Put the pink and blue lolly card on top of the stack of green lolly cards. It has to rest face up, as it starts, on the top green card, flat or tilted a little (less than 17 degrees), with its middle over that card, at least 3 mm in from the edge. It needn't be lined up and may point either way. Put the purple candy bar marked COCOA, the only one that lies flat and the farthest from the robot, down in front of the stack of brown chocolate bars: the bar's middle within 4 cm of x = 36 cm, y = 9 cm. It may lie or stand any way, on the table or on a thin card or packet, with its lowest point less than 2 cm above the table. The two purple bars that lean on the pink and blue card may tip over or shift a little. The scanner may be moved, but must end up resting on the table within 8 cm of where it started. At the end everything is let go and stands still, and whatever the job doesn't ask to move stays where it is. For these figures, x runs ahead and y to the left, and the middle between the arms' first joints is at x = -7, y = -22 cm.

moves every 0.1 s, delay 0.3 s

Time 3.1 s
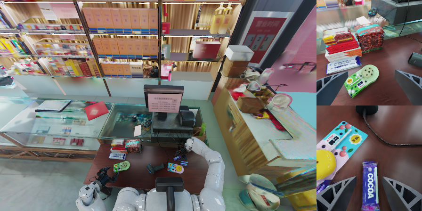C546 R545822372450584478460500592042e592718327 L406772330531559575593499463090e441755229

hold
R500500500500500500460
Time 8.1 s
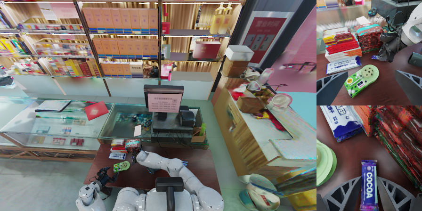C546 R436822370454584531555500583034e528733320 L406772330531559575593499463090e441755229

R519461496
R518469497
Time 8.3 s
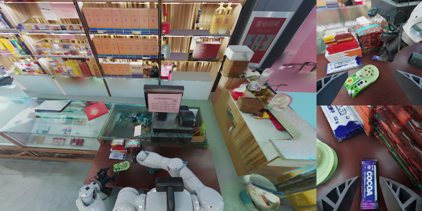C546 R437819370455584530555500583034e532732322 L406772330531559575593499463090e441755229

R513480497
R507492498
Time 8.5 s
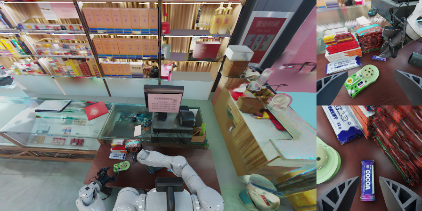C546 R441812369455584530556500583034e538731325 L406772330531559575593499463090e441755229

R502497500
hold
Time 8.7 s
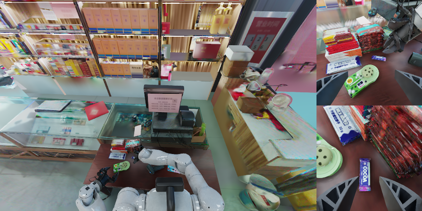C546 R443808369455584530555500583034e543730327 L406772330531559575593499463090e441755229

hold
R507496499501501500540
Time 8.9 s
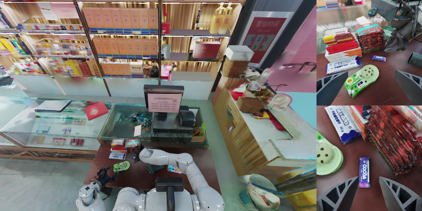C546 R444807369455584530555500583034e545730328 L406772330531559575593499463090e441755229

R514493497501502501540
R532488492500506502536
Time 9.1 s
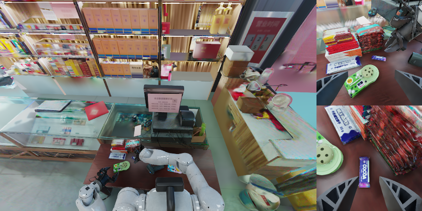C546 R444807369454584530555500583034e545730328 L406772330531559575593499463090e441755229

R547484489501509502517
R558485486501511503506
